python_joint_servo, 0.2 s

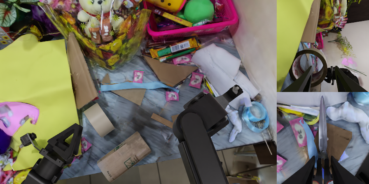R joints -45 -9 14 -44 -3 -70 74, 564 -159 42, 16 -23 -96, -81 -58 1, 30. L joints 10 -3 13 72 87 -14 -43, 517 197 85, 85 -52 4, -10 -9 99, 42. Camera 420 27 642, 34 1 -94, 1 -100 -1
right.servo_j([-0.782, -0.153, 0.247, -0.773, -0.051, -1.225, 1.299])
right.gripper.move(0.030)
left.servo_j([0.174, -0.045, 0.225, 1.263, 1.513, -0.242, -0.756])
left.gripper.move(0.042)

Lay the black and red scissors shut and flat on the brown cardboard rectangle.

right.servo_j([-0.770, -0.159, 0.269, -0.765, -0.087, -1.234, 1.298])
right.gripper.move(0.015)
